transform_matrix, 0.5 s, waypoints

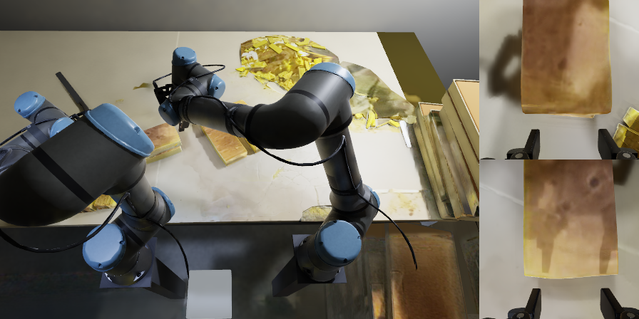R 505 184 107, -11 23 -97, 91 42 0, 58. L 375 461 109, 11 -23 -97, -90 -43 0, 58. Camera -187 -28 988, 51 -3 -86, -2 -100 2
right matrix: -0.405 0.907 -0.111 0.505 0.877 0.420 0.232 0.184 0.257 -0.003 -0.966 0.107; gripper: 0.058
left matrix: 0.415 -0.904 0.108 0.375 -0.874 -0.429 -0.229 0.461 0.253 0.001 -0.967 0.109; gripper: 0.058

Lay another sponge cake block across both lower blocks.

right matrix: -0.405 0.907 -0.111 0.505 0.878 0.420 0.230 0.182 0.255 -0.005 -0.967 0.084
left matrix: 0.407 -0.908 0.105 0.377 -0.878 -0.420 -0.231 0.461 0.254 0.002 -0.967 0.087
